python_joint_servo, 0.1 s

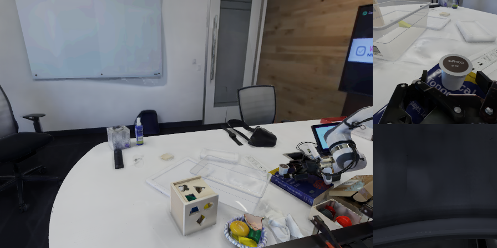R joints -50 75 19 -83 60 121 29, 617 -149 60, 50 79 -36, 84 -54 -1, 87. Camera -147 609 661, 90 -28 -35, -29 -96 3
arm.servo_j([-0.870, 1.301, 0.334, -1.455, 1.054, 2.111, 0.509])
arm.gripper.move(0.087)

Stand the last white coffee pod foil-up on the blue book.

arm.servo_j([-0.879, 1.292, 0.335, -1.467, 1.056, 2.104, 0.501])
